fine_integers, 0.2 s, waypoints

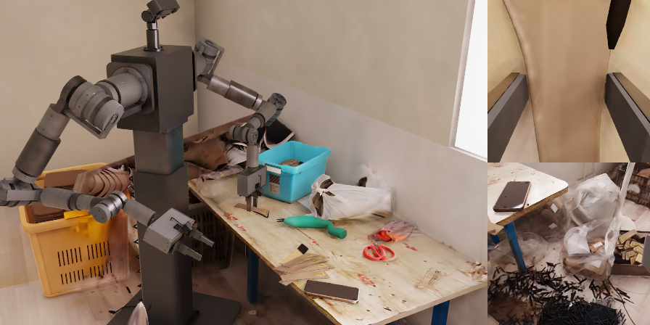R 366 -426 160, 93 -1 -37, -1 -100 1, 80. L 294 205 12, -1 0 -100, -22 -98 0, 40. Camera 947 -1675 927, -32 88 -34, 94 34 0
36593,-42612,16011,25918,16,17517,8000,29423,20482,1215,31184,-3493,-78,4006

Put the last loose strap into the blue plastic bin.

36576,-42611,15996,25931,12,17497,7994,29466,20674,2723,31233,-3488,-87,3601
